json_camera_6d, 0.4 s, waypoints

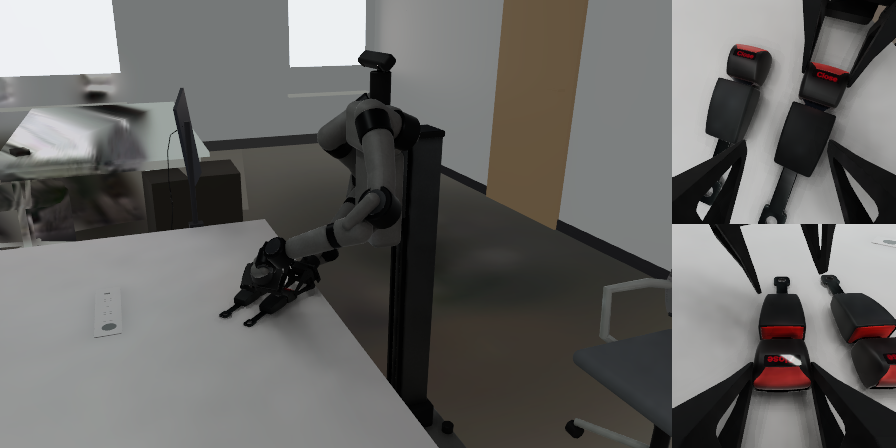R -140 199 1776, -49 65 -58, -84 -18 50, 49. L -199 191 1689, 3 55 84, 98 15 -13, 72. Base. Camera 821, 0 -94 -34
{"right": {"position": [-0.140, 0.199, 1.776], "rotation": [-0.218, -0.738, -0.639, -0.845, -0.185, 0.502], "gripper": 0.049}, "left": {"position": [-0.199, 0.191, 1.689], "rotation": [0.199, -0.823, 0.532, 0.979, 0.151, -0.133], "gripper": 0.072}, "base": [0.000, 0.000, 0.000]}

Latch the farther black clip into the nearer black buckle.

{"right": {"position": [-0.141, 0.198, 1.777], "rotation": [-0.227, -0.738, -0.635, -0.836, -0.187, 0.516], "gripper": 0.034}, "left": {"position": [-0.187, 0.184, 1.692], "rotation": [-0.087, -0.829, 0.553, 0.948, 0.102, 0.302], "gripper": 0.059}, "base": [0.000, 0.000, 0.001]}
